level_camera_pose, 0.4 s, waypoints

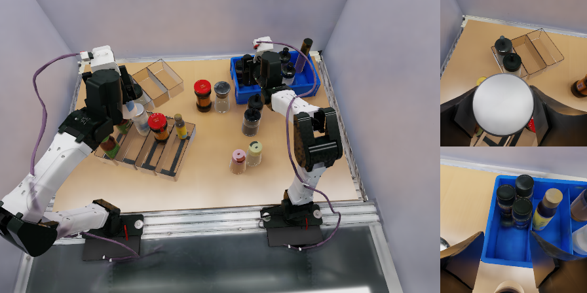R 118 774 723, -24 33 91, 97 0 25, 57. L -308 624 524, -25 28 93, 96 1 26, 58. Camera 955, 0 89 46, 100 0 0
R529694431476533591597500525057 L423656381475528593596501526058

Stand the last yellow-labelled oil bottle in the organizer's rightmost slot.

R542691443487528595599499514058 L418666376468528591594501533041
